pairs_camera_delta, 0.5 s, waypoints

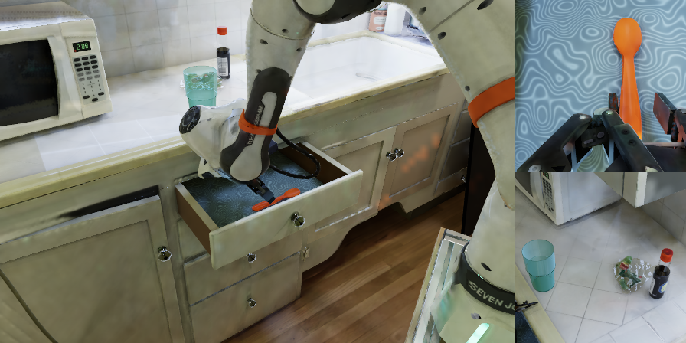R 24 63 1051, 48 50 72, 54 47 -69, 40. Camera 484, 0 -83 -56

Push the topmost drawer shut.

position x=+8 y=-50 z=-52 rotation rx=+0.2 ry=+3.0 rz=+6.0 grip=+2
